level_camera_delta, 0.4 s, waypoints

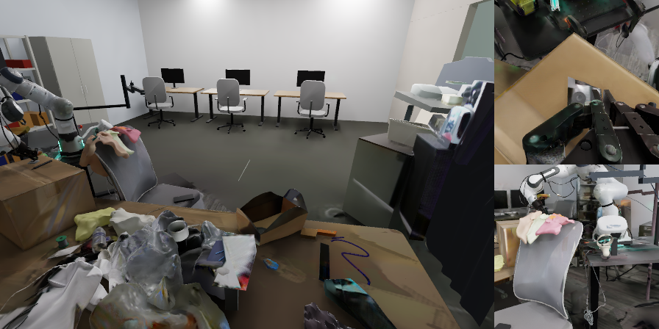R -1222 556 1348, -8 75 66, 98 -6 18, 7. Camera 867, 0 41 91, 100 0 0

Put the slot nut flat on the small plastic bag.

R499507502496500500515
